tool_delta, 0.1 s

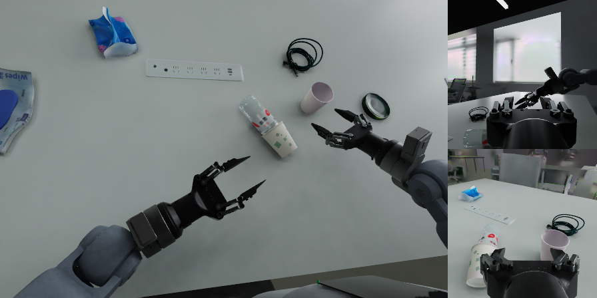R 409 587 377, -48 48 73, 82 -4 56, 89. L 170 495 176, 84 -12 53, 53 0 -85, 54. Camera 696, 20 90 39, 98 -22 0

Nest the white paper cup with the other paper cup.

R511476501498491496497 L500500500500500500499
